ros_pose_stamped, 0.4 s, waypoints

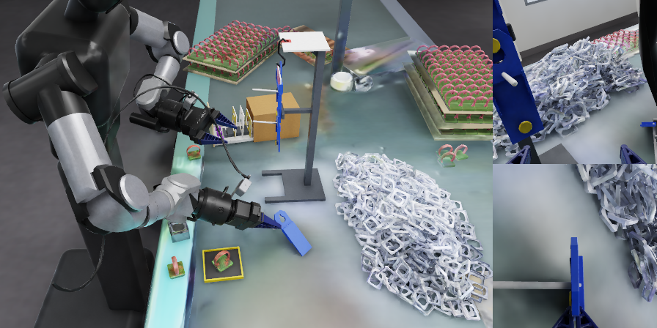R 484 -203 64, 90 10 -43, 42 -42 80, 4. L 352 13 229, 88 -47 -1, -46 -86 -22, 59. Camera 384 -1032 962, 1 78 -63, 100 -2 -1
right_pose: {position: {x: 0.4837, y: -0.2032, z: 0.0640}, orientation: {x: 0.698, y: 0.475, z: 0.473, w: 0.252}}
right_gripper: {position: 0.0038}
left_pose: {position: {x: 0.3519, y: 0.0129, z: 0.2291}, orientation: {x: 0.664, y: -0.247, z: 0.699, w: 0.091}}
left_gripper: {position: 0.0595}

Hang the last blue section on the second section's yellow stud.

right_pose: {position: {x: 0.4841, y: -0.2039, z: 0.0881}, orientation: {x: 0.698, y: 0.475, z: 0.474, w: 0.252}}
right_gripper: {position: 0.0000}
left_pose: {position: {x: 0.3642, y: -0.0123, z: 0.2218}, orientation: {x: 0.647, y: -0.277, z: 0.704, w: 0.100}}
left_gripper: {position: 0.0603}
